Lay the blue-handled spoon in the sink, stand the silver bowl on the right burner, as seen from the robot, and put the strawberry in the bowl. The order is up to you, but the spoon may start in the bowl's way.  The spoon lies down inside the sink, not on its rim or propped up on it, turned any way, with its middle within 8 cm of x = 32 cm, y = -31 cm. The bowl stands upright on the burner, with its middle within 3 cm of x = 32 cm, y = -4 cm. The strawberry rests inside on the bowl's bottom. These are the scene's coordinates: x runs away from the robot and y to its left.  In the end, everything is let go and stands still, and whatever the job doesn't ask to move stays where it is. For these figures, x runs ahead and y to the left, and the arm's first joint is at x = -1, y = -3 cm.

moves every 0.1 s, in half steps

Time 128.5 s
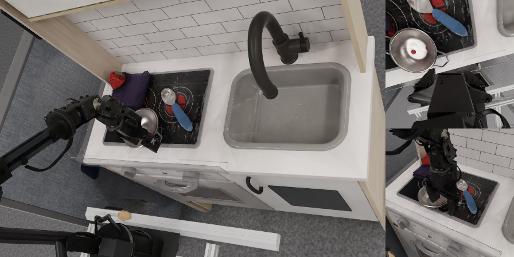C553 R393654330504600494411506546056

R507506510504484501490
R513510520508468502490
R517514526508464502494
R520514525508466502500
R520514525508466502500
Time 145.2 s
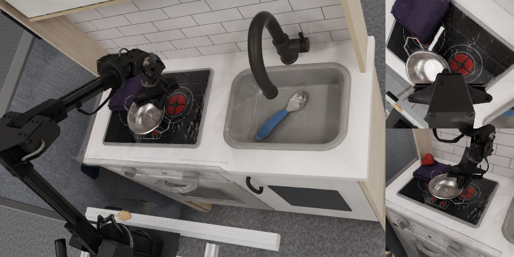C553 R398661356471596498412473460006

R557498527
R548498520
R542498514
R537498515
R537498515
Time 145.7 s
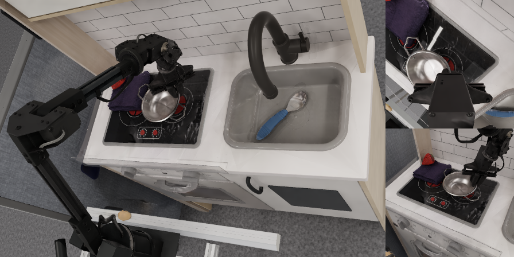C553 R407662362471596498412473460006

R527498506
R520502504
R516504503
R516506501
R516506501
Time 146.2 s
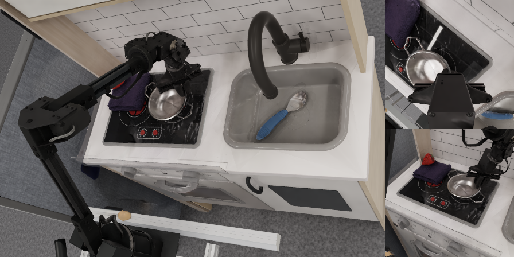C553 R409665363471596497413472460006

R516500501
R513502500
R513504500
R511504499
R513502500500500500519
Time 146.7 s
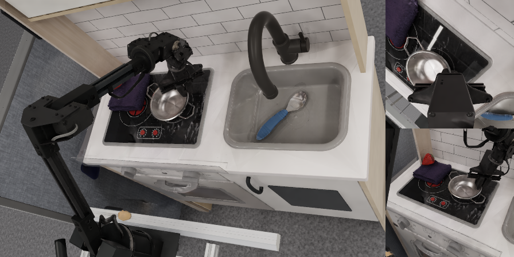C553 R410666363471596497413472460008

R513502500500500500519
R511502497498500499514
R511494499
R510492501
R510492501
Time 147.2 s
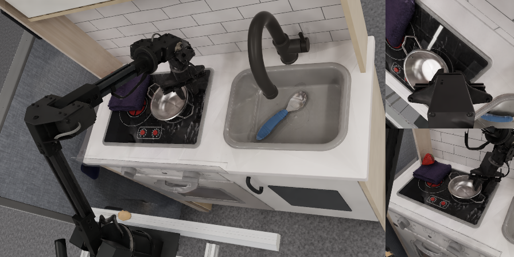C553 R410667363471596497413472460024

R507494498
R505496497
hold
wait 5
R501482502504490501500
R503462505508478502500
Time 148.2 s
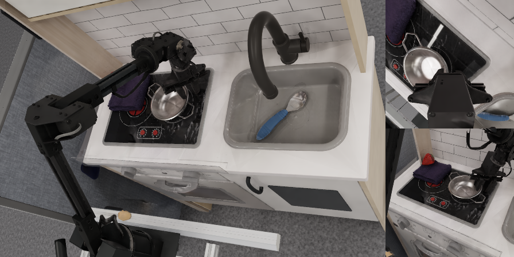C553 R411666363470595495415471455024

R488458513512472501532
R471458521516468501532
R447472526516466503520
R426482531514466502500
R438488526510476503500
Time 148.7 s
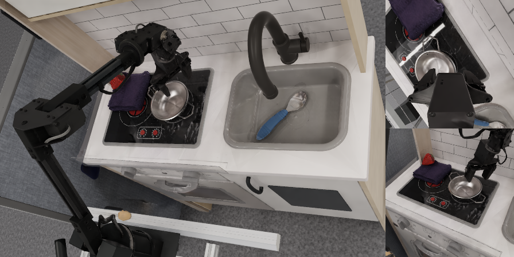C553 R405660366471596497430477432055

R436488525512476503500
R429486529515470504500
R445488524512480503500
R436490527512478503500
R428488533516470503500
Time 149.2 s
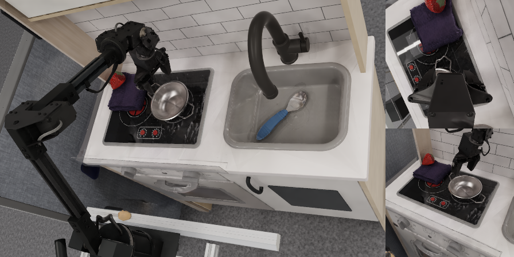C553 R394658371470595498446481418055

R442488527512478503500
R436490525512478503500
R428490527513472504500
R442492521509480505500
R438496521509478505500
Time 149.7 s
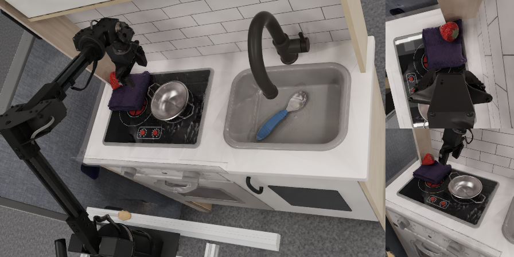C553 R382654376470595501464490407055

R439498522511476505500
R447500516507482504500
R449502512505484504500
R452504515507482504500
R454506514507484504500
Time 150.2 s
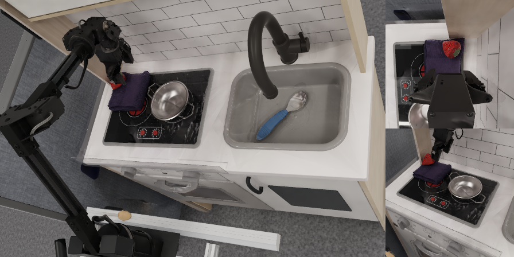C553 R374654380469595502479495402055

R466506509503492503500
R469506508503492503500
R471506508503492503500
R469506508503492505500
R469506508503492505500
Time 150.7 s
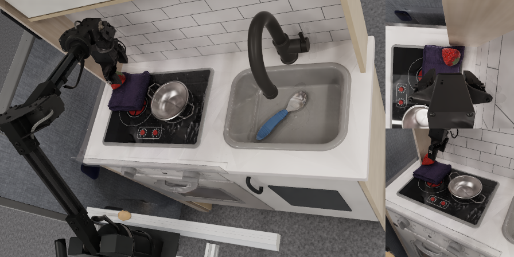C553 R370654382468595502485497401055

R474504505503494503500
R474506505503494503500
R471506506503494503500
R474506505503494503500
R479504502
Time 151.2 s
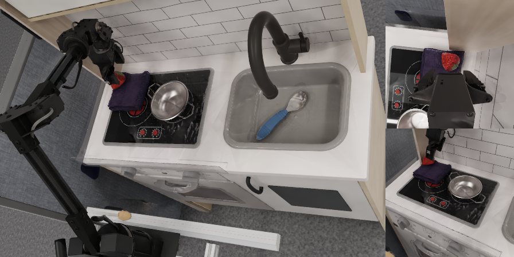C553 R368655383468595503489499401055

R482504503
R482504503
R483502501
R487502500
R494502500
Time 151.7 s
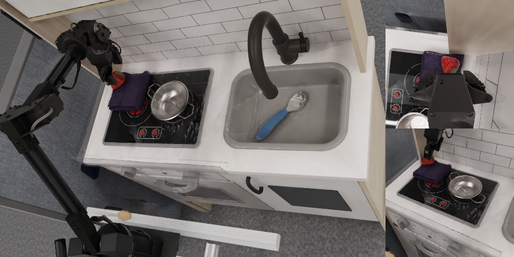C553 R366655383467594503490500400055

hold
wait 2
R494516500
R489526503
R489528501
R489524501
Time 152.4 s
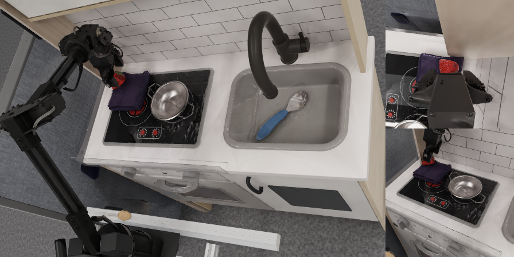C553 R364659384467594504490500400055

R492520500
R494518500
R494516500
R496512499
R496512499
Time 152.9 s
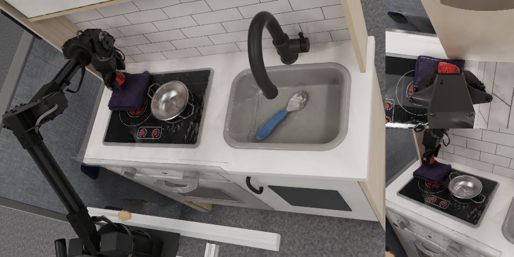C553 R363663384467594504490500400055

R494512500
R496512501
R498506499498500501460
R498502499498500501460
R500500500500500500460
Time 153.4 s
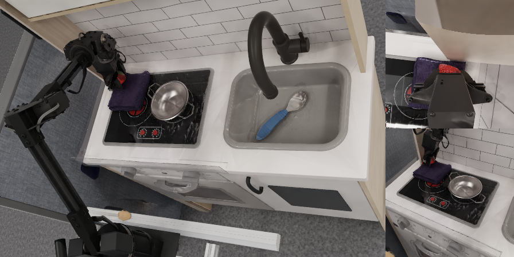C553 R362665384467594503490500400038

R502500501500502500463
R500500500500500500463
R500500500500500500463
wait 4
R508478494499514498490
R515458490497526497490
R538458478497534495490
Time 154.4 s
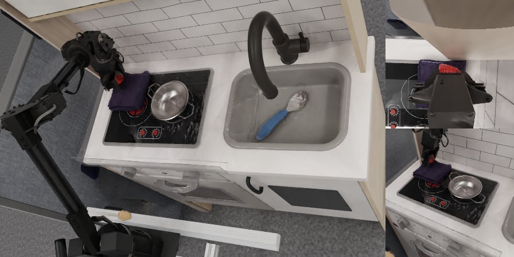C553 R362662383467594504479497402037

R555460468500538494490
R569476462500540492490
R580486461499538489490
R565492469500528492490
R563492468500528494490
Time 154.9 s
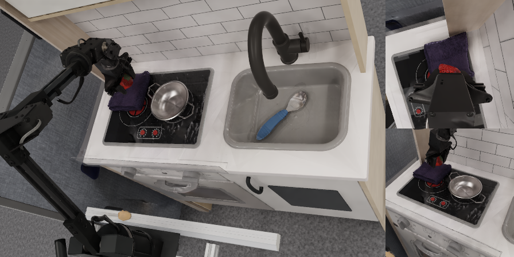C553 R374658374473596510453496412037

R568494461498534493490
R561494468500528494490
R563494468500528494490
R569494462498534491490
R560494465500528492490
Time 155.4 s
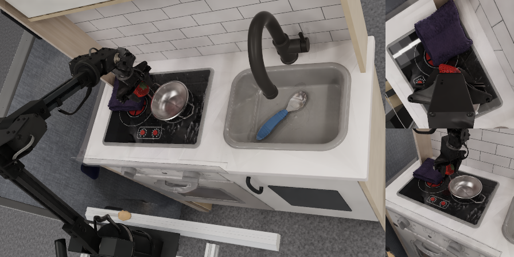C553 R386658366479597514432496427037

R564494467500528494490
R564496465498532493490
R555498470500526494490
R544508477502520494490
R537518480499516496490
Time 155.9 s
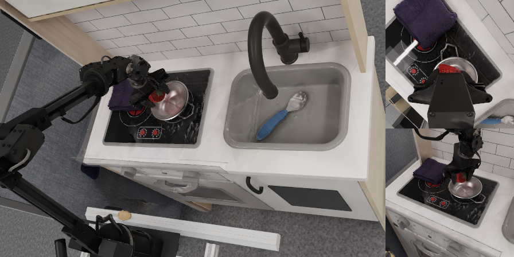C553 R396659360485597517419498441037

R533520478497514495490
R525512484499510496490
R515514490
R512518493
R512518493
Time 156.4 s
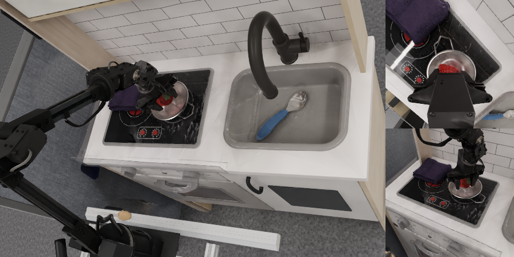C553 R399662358488598519416500445037

R510520493
R510516493
R508516494
R507516496
R508516494
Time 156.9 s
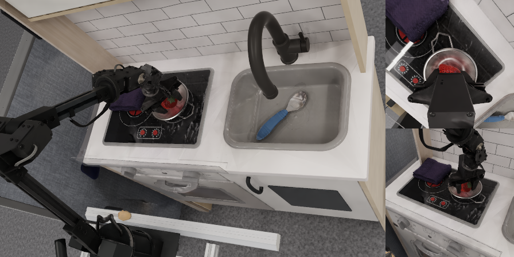C553 R400666358489598518417501445037

R506512493498502501514
R506506493498502501513
R507502496498502499511
R507502496
R507502496
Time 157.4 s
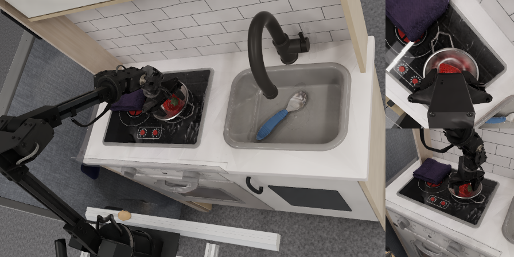C553 R400666358489598518417500445049

R508502494
R506502495
R503502497
hold
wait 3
R503480497
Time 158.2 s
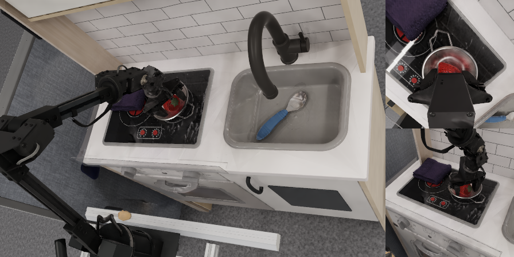C553 R401666358489598517416500445049

R504460493
R508436488
R514416489
R512426493
R511444497
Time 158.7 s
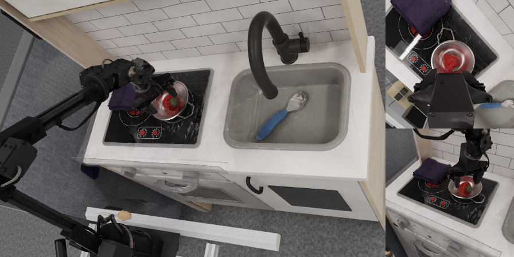C553 R401654354487598515416497446049

R508466502
R505482504
R503490503
R504490501
R504490501
R503490503
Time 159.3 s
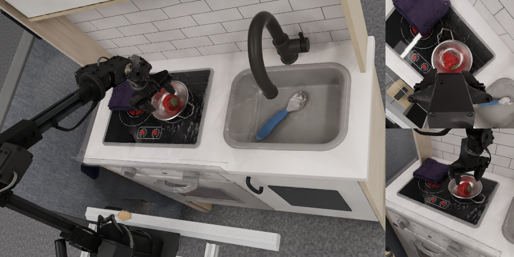C553 R402652354488598516416498446049

R501492502
R502496501
hold
hold
hold
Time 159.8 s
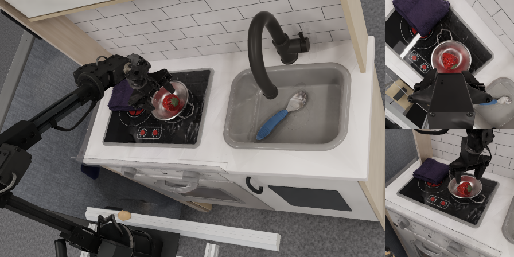C553 R402651354488598516416499446049

hold
hold
hold
hold
hold
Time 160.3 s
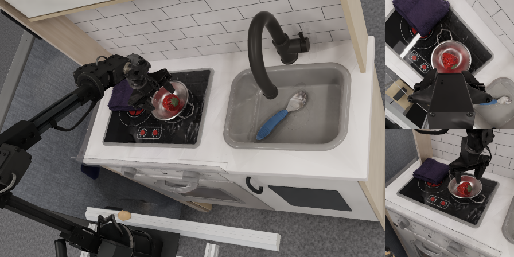C553 R402651354488598517416499446049

hold
hold
hold
hold
hold
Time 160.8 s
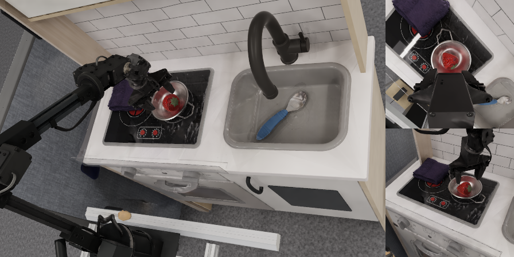C553 R402651354488598517416499446049

done
